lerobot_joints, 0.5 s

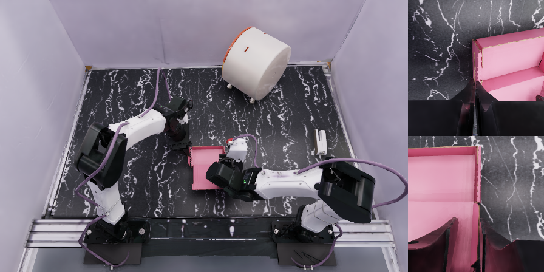R joints 68 84 37 -9 45 56, 211 -55 62, 81 10 -58, 3 -99 -13, 27. L joints -31 105 71 -40 10 -35, 282 83 52, 15 -29 -95, 3 -96 29, 1. Camera -194 11 966, 51 1 -86, 0 -100 -1
{"right_j1.pos": 67.9, "right_j2.pos": 84.2, "right_j3.pos": 37.4, "right_j4.pos": -9.5, "right_j5.pos": 45.2, "right_j6.pos": 56.1, "right_grip.pos": 29, "left_j1.pos": -30.5, "left_j2.pos": 105.4, "left_j3.pos": 70.6, "left_j4.pos": -40.5, "left_j5.pos": 9.9, "left_j6.pos": -34.5, "left_grip.pos": 1}

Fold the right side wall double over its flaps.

{"right_j1.pos": 68.1, "right_j2.pos": 84.9, "right_j3.pos": 36.3, "right_j4.pos": -8.2, "right_j5.pos": 46.6, "right_j6.pos": 55.9, "right_grip.pos": 30, "left_j1.pos": -30.5, "left_j2.pos": 105.4, "left_j3.pos": 70.6, "left_j4.pos": -40.5, "left_j5.pos": 9.9, "left_j6.pos": -34.5, "left_grip.pos": 1}
